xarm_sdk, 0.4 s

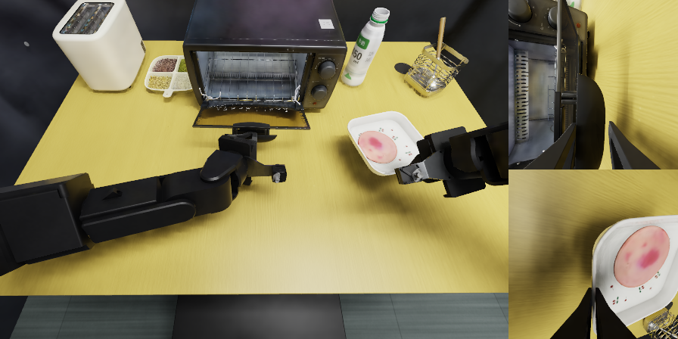R 436 -281 96, 37 12 -92, 89 24 39, 4. L 529 26 58, 86 -38 -35, -38 -1 -93, 31. Base. Camera 217 25 470, 50 -1 -87, 0 -100 1
right.set_servo_cartesian([435.9, -280.7, 95.8, 156.9, -1.0, 105.8])
right.set_gripper_position(30)
left.set_servo_cartesian([529.2, 26.4, 58.1, -110.5, -8.6, -110.6])
left.set_gripper_position(264)
base.move(0.0, 0.0, 0.0)

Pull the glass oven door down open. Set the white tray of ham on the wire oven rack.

right.set_servo_cartesian([438.5, -281.4, 116.1, 157.0, -0.4, 102.4])
right.set_gripper_position(0)
left.set_servo_cartesian([526.6, 26.9, 38.2, -111.7, -7.8, -109.6])
left.set_gripper_position(257)
base.move(0.0, -0.1, 0.0)
